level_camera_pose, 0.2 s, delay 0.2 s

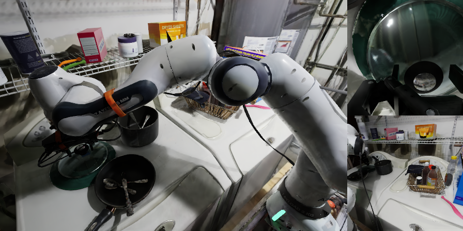R -344 502 453, -6 99 12, -89 1 -45, 74. Camera 557, 1 58 81, 100 -3 0
R414625363494599512411501455074

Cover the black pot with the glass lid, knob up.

R414626364493599516411501455074
